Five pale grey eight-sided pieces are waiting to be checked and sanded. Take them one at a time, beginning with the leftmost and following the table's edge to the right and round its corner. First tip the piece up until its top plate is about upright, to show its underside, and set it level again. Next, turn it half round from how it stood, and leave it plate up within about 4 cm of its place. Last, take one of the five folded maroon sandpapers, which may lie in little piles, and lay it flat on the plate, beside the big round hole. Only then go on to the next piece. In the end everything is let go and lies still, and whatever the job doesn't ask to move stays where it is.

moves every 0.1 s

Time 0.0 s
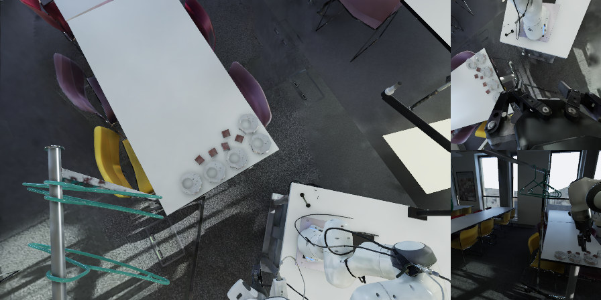C575 R529763195523594525509523403087e630693206

R498502502500499500485
R496505505499498500485
R491512511498496500489
R486518518497494500500
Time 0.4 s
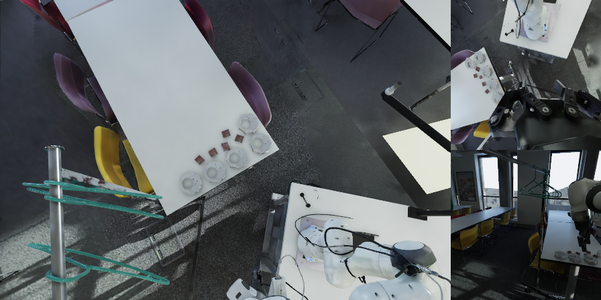C575 R528764196523594524511522403072e629693206

R479527529496491500500
R473534537496489500500
R467543545495486500500
R463549551494484500500
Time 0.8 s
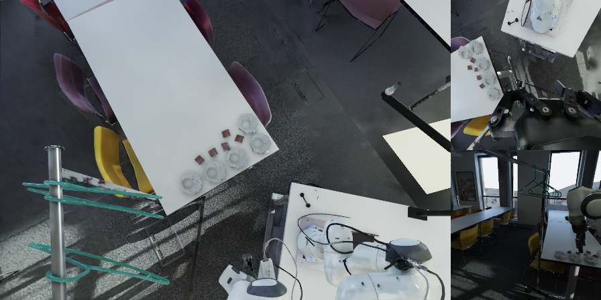C575 R520774206520596522521517404073e624692208

R460554555493482500500
R458555558493481500500
R457556559493480500500
R456555558493480500500
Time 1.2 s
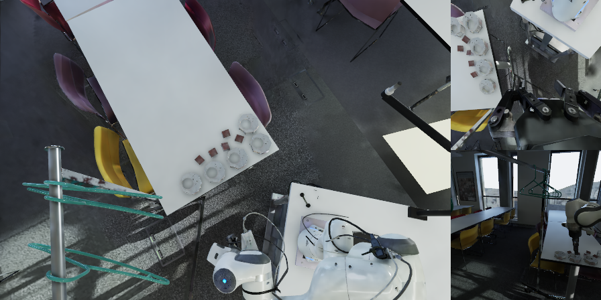C575 R508790222516597517539510408073e613690211

R456555558493479500500
R455554558494479501500
R454553558494479501500
R452551559494479501500
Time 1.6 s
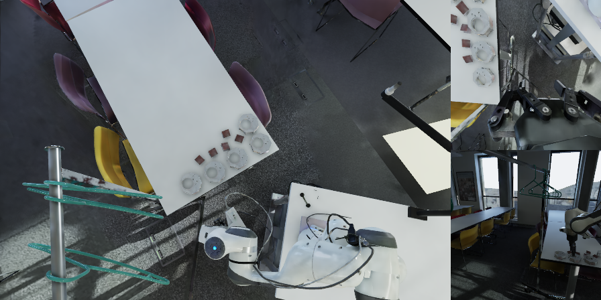C575 R497807238512598513557504418073e597691216

R450550559495479501500
R449550560495479501500
R448551559494480502500
R447551559494480502500
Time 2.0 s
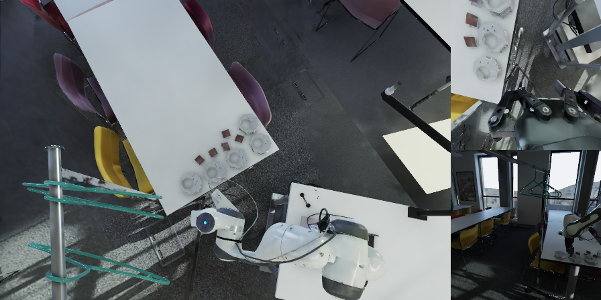C575 R485821256509599510573501431073e579696222

R447550558493480503500
R446549558494480503500
R447547558494480503500
R447546556494480503500
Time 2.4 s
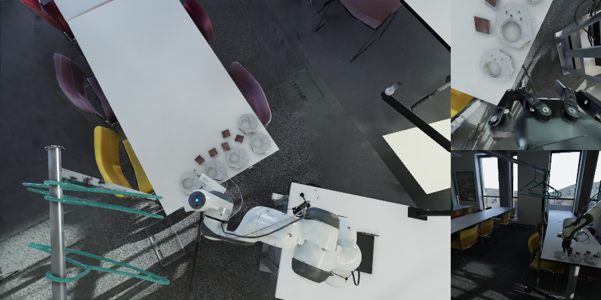C575 R473835273505600507585499447073e563706232

R450541550494482504500
R452536545494484504500
R459528537495487504500
R464522530496489504500
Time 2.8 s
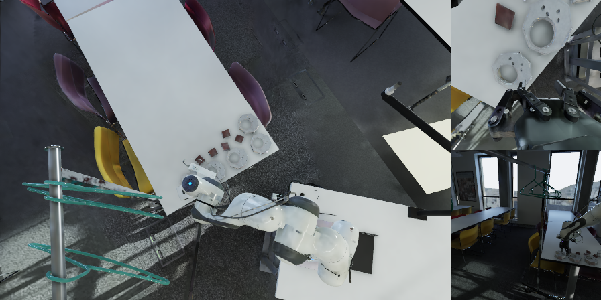C575 R463846286502600504592499461073e553717241

R472514521496492503500
R479509514496494502500
R486504507497496501500
R491501503497498501500
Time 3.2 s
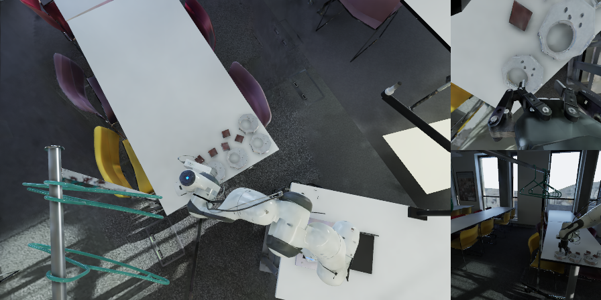C575 R458849291500600503594501467073e550723244

R495499500497499500500
R497499499497499500500
R498499499497499500500
R499500499497500500500
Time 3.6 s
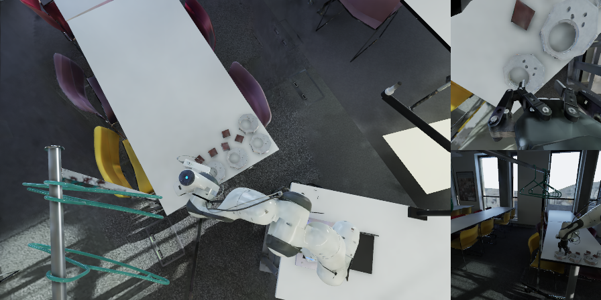C575 R457849291500600503595501468073e549723245

hold
hold
hold
hold
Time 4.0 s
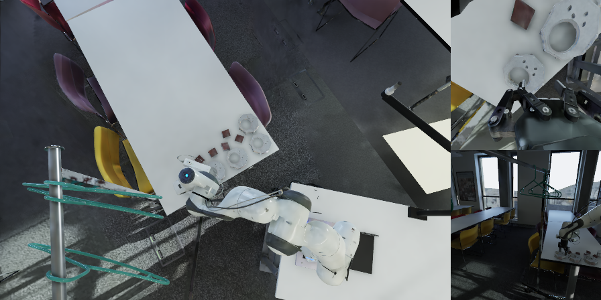C575 R456849291500600500594501467073e549724246

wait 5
R499501502
R498504503500499500500
R497509504
R496514505
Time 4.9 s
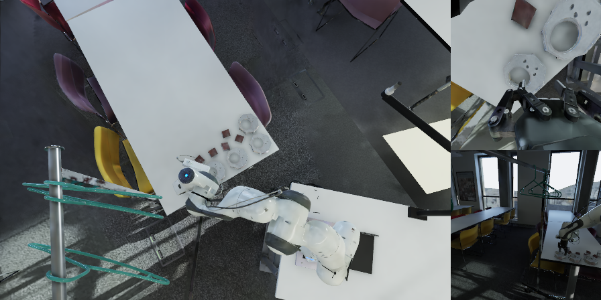C575 R456850291500600500595500468073e549725246

R496518505
R496521504
R496521503
R496520503
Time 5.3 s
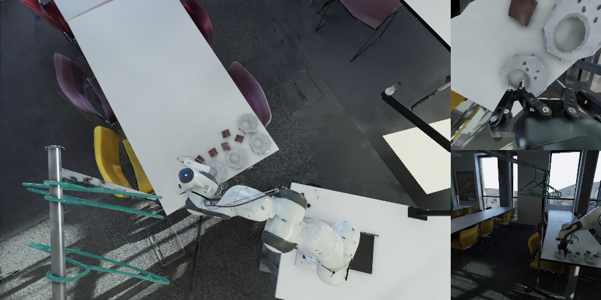C575 R456855291501600499595498468073e547728247

R495516504
R494513504
R494508504502499502500
R494505504502499502500
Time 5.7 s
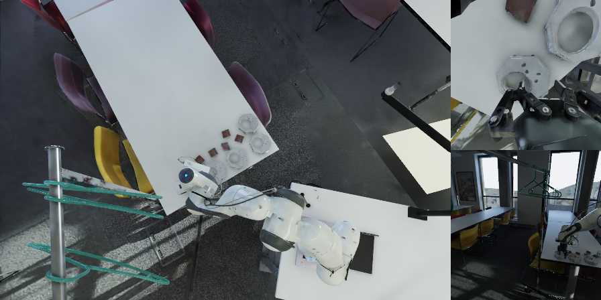C575 R456859291502600499595498468073e546731248

R494502504502499503500
R495501504502499503500
R497500503502499502460
R498500502502499502460
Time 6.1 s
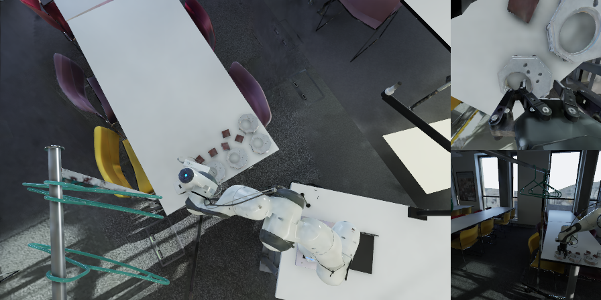C575 R456859291501600499595498468064e546731248

R499500501502499502460
R500500501502499502460
R500500501502499501460
R501501501501500501460
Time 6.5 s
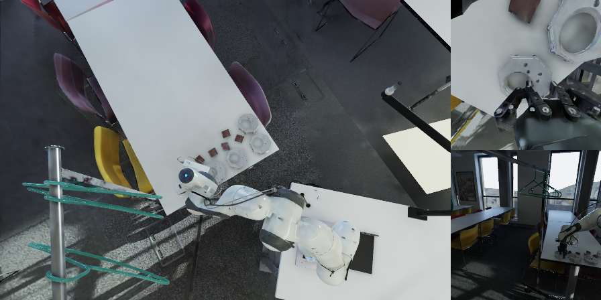C575 R455859291501600499595499468045e546731248

R501501501501500501460
R501497500501500501460
R501494500
R502489500503500500490
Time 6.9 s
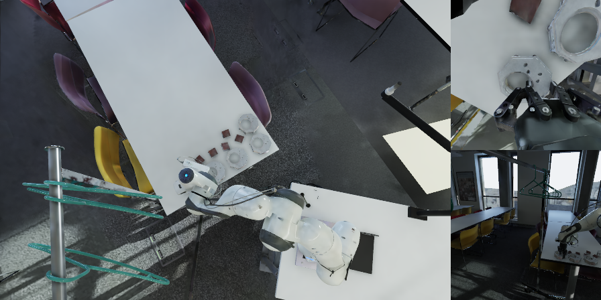C575 R455859292500600500595500468045e546731248

R503485500505500499490
R503480501511500496490
R504478500516500493490
R506473499524501489490
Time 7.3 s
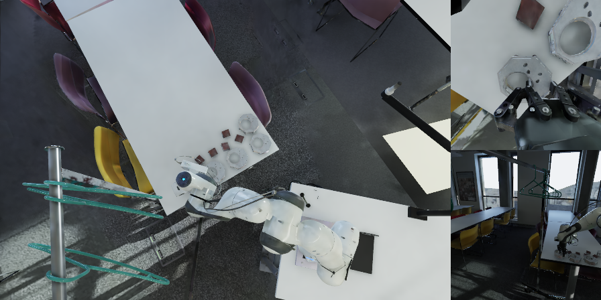C575 R454855293503600509595500470045e545730244

R508470498529501486490
R510465499534502484490
R509462501537503483490
R508461504539503483490
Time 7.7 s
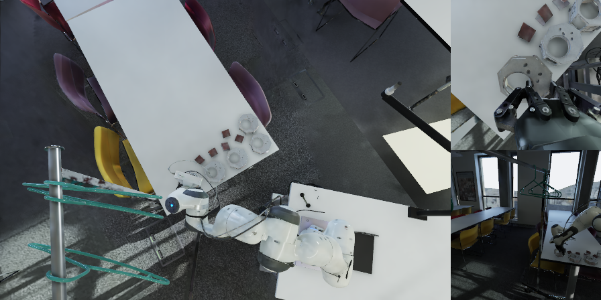C575 R456848291517591539595494471045e541729231

R505462507540503484490
R501466509540503485490
R498470511541502485490
R496473511542502485490
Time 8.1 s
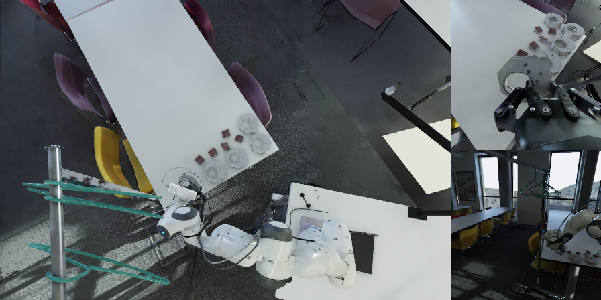C575 R458840291531567568594489468045e536734218

R494475511543501485490
R492477509542501486490
R490478507541500487490
R489481505537500490490
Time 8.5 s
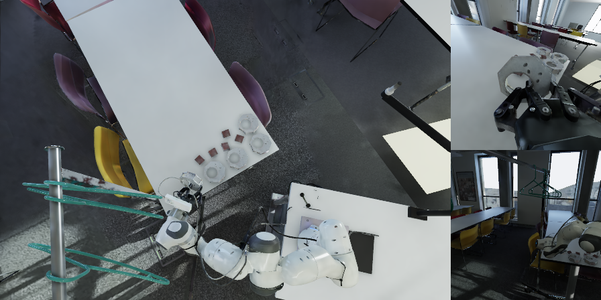C575 R460837293540533586592485463045e530750209

R488482504533500492490
R488483502525500495490
R488484501520500497490
R489483500513500500490
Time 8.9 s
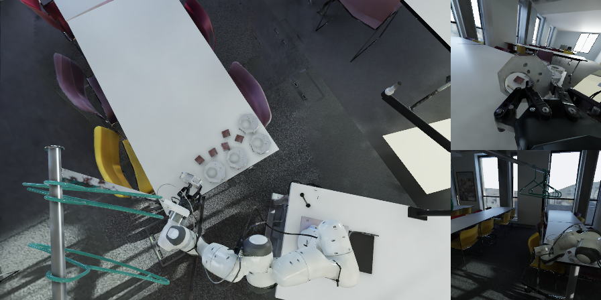C575 R459837294541512590591485460045e528763207

R490482499509500502490
R492483498503500504490
R493483497498500506490
R495487497489500509490
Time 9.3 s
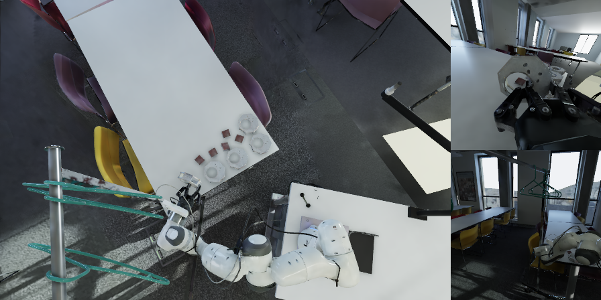C575 R457836295541511591591486461045e528764207

R496491497481500513490
R500496497472501516490
R504498496466502517490
R506501494463502518490
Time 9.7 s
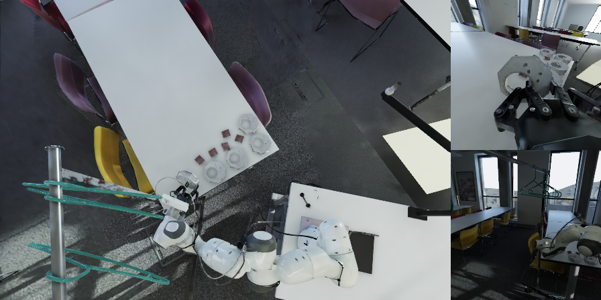C575 R454838295537538585593489464045e530752212

R508504493462502518490
R508509491462501517490
R509512489462501517490
R508515488463500517490
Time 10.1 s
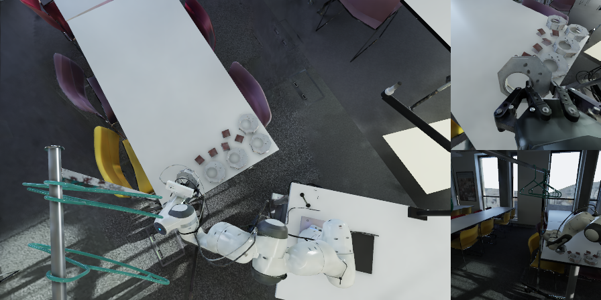C575 R454843295528572563594492467044e535737223

R508517488463500517490
R507517489465500517490
R506516490466501516490
R505514490470501514490
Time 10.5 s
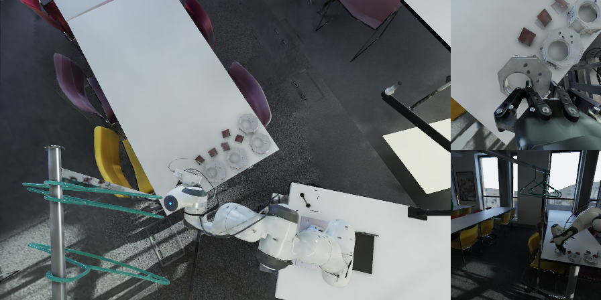C575 R455850294515593532595496468044e541730236

R504513490473500513490
R503510491478500511490
R502509491481500510490
R502506491485500508490
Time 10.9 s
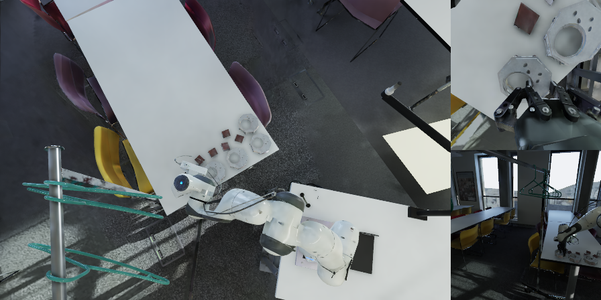C575 R455855293505599509595499469044e546729246

R501505492488500506490
R501505493492500504490
R500506494495500503490
R499507495498500502490
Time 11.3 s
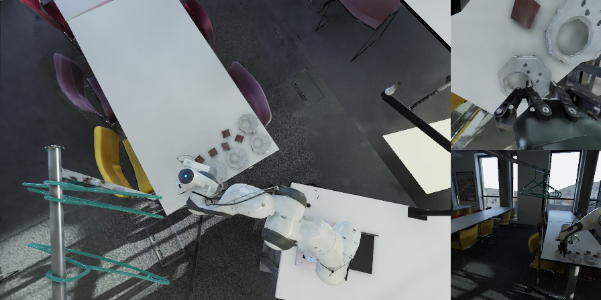C575 R456856293501600502595500469044e547729249

R499509496
R500508497
R500507498
R500504498
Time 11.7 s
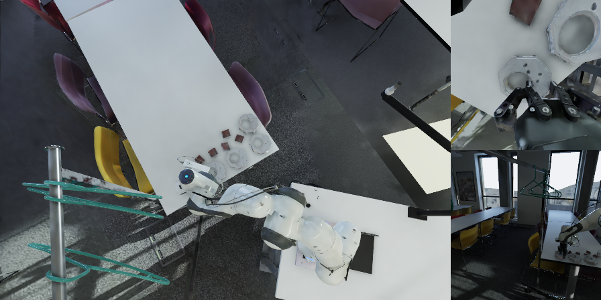C575 R456858292501600501595500469045e547730250

R500502499
R500502499
R500502498
R500502499
R500502498
R501502498
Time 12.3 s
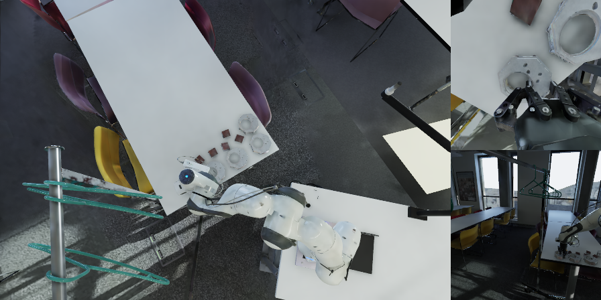C575 R455858292500600501595500469044e547730250

R501502499
R501502499
R501498498499501500490
R501495498499502500490
R499491495500513500490
R497487492500523500490
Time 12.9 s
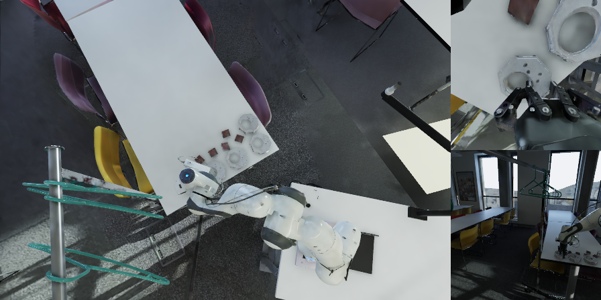C575 R455858291499600500593501463044e547730249

R493487489500541499490
R489487487501554499490
R485488489502564498490
R481489491502569498490
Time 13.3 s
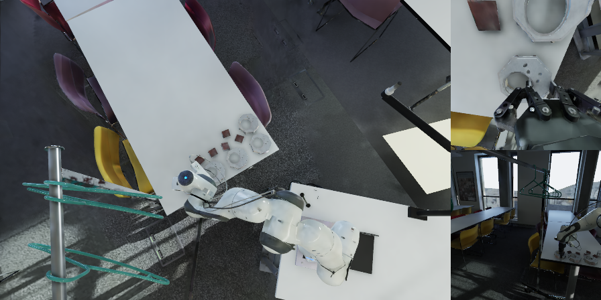C575 R452857287499600499561500421044e545730246

R478490496502572498490
R476492500501573497490
R476495506501574497490
R476497509500574496490
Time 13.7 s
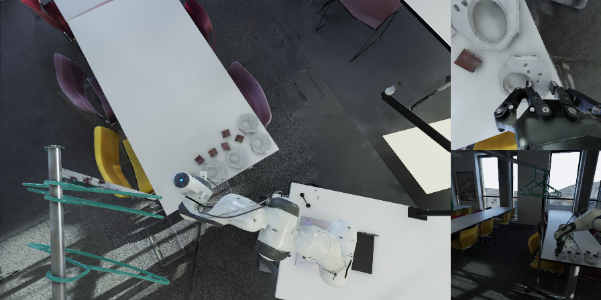C575 R446856287498600499491499400044e541733240

R477497513500574496490
R478497515500574496490
R480497517500574496490
R483497518500573496490
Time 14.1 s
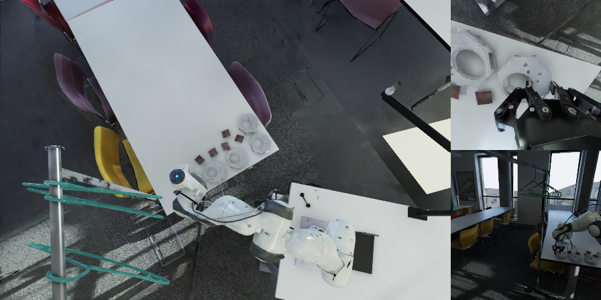C575 R442856292498600499425498434044e537739238

R487497518500570496490
R491496518500566496490
R494496515500558496490
R496495512500551496490
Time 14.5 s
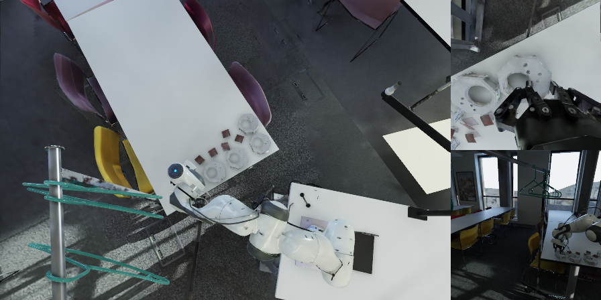C575 R440857298498600499400498494044e535745238

R498496507500541496490
R499496504500533496490
R499498500500523496490
R499500497500515497490
